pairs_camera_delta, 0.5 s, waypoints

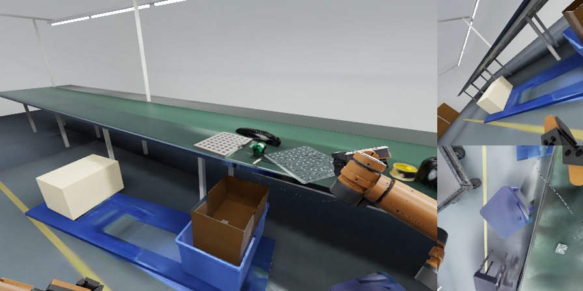R 553 150 826, 7 98 16, -93 13 -35, 37, tips -96 -77 145, -96 -113 145, -72 -131 146, -37 -90 43, -19 -109 34. L -491 529 763, -27 1 96, 96 -5 27, 151, tips -94 46 167, -183 208 115, -159 232 111, -37 91 42, -18 109 35. Base. Camera 492, -1 -92 -40

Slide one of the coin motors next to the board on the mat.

R: position x=-4 y=+0 z=+4 grip=-1 thumb thumb_x=+0 thumb_y=-1 thumb_z=-1 index index_x=+0 index_y=+0 index_z=-1 middle middle_x=+0 middle_y=+0 middle_z=+0 ring ring_x=+0 ring_y=+0 ring_z=+0 little little_x=+0 little_y=+0 little_z=+0 | L: position x=+0 y=+0 z=+0 thumb thumb_x=+0 thumb_y=+0 thumb_z=+0 index index_x=+0 index_y=+0 index_z=+0 middle middle_x=+0 middle_y=+0 middle_z=+0 ring ring_x=+0 ring_y=+0 ring_z=+0 little little_x=+0 little_y=+0 little_z=-1 | base forward=+0 left=+0 turn_left=+0.0
